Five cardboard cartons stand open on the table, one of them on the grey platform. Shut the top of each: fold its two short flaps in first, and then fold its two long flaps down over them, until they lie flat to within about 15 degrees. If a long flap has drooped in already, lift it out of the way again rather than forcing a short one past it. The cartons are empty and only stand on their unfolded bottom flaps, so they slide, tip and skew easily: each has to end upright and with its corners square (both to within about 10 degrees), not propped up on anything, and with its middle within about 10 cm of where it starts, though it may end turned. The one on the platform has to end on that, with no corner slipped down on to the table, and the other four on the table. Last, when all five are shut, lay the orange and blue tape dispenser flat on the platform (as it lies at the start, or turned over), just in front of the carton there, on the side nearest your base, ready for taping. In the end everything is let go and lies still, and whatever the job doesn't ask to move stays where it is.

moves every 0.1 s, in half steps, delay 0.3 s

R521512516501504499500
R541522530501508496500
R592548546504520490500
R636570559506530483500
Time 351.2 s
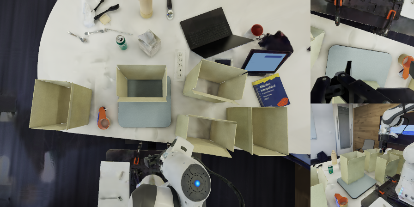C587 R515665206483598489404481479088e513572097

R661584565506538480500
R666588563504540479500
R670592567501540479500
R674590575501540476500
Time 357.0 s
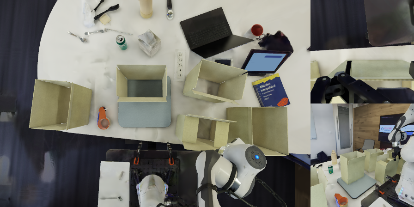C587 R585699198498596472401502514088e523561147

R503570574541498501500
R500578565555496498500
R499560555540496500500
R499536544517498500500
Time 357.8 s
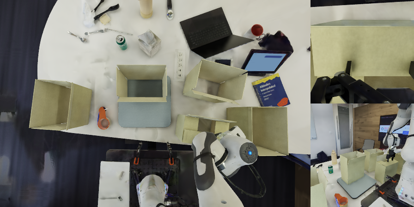C587 R588711220501600498401501514088e524564164

R471376654569500501500
R473432609548498503500
R488498606530496501500
R499526583516496499500
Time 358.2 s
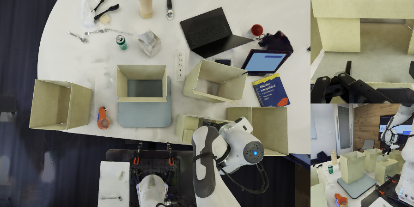C587 R588691244506596527401502515088e522563160

R497564514506496497500
R487592442
R483578395490498499500
R481548377483498500500
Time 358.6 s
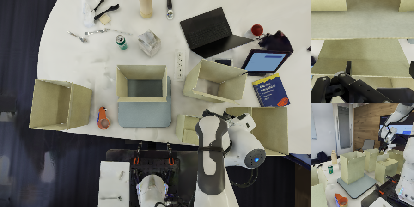C587 R586691255504592539401498514088e521563161

R479540394467496504500
R476522428473498507500
R469542438459500510500
R473554462453502513500
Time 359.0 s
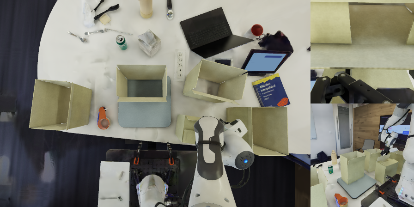C587 R586703240506596529401502513088e521564166

R483566477445502513500
R494552497463502506500
R501536507482502501500
R503490511492500500500
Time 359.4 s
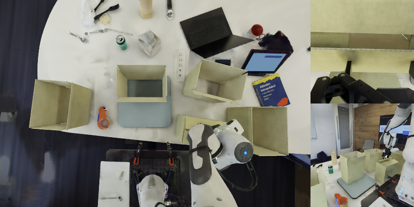C587 R583709233501600508401500513088e521565168

R500444511
R550408521500528506500
R593386531504556507500
R640388535507582507500
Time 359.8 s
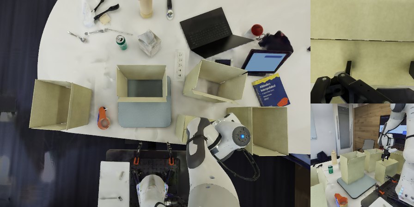C587 R586710234503600499401503514088e521568174

R667400539506596506500
R675420545504602504500
R678440553503604506500
R678462562500602506500
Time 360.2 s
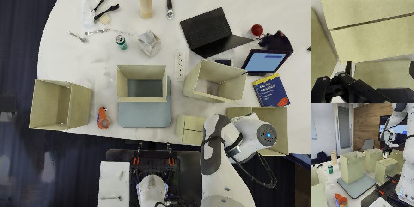C587 R604695238503600502411501545088e524568174

R683476566500602506500
R700506572500604506500
R707526576501602504500
R657538566500574506500
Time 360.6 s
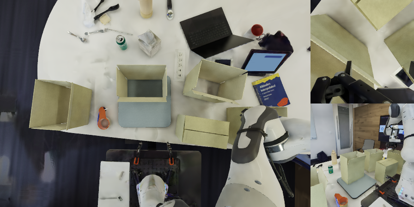C587 R631684243504600504447499585088e532577185

R608534559501552504500
R562518556504540504500
R528500548506526506500
R509488537506514506500
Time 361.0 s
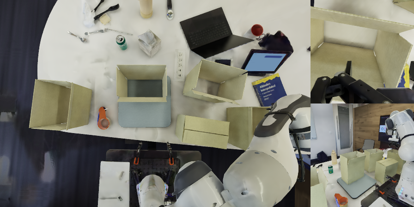C587 R658689247506600501489499599088e545594196

R500484528507506507500
R494486523507504507500
R493488518507502507500
R492490517507502507500
